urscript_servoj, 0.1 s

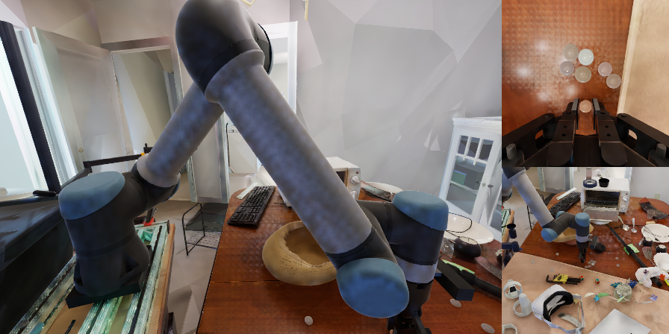R joints -215 -45 100 -145 -90 -14, 591 -245 29, 0 0 -100, -34 -94 0, 15. Camera 230 -480 492, 23 93 -27, 97 -26 -5
servoj([-3.7445, -0.7856, 1.7473, -2.5344, -1.5721, -0.2520])
rq_move(210)

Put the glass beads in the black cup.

servoj([-3.7445, -0.8077, 1.7487, -2.5139, -1.5721, -0.2520])
rq_move(254)
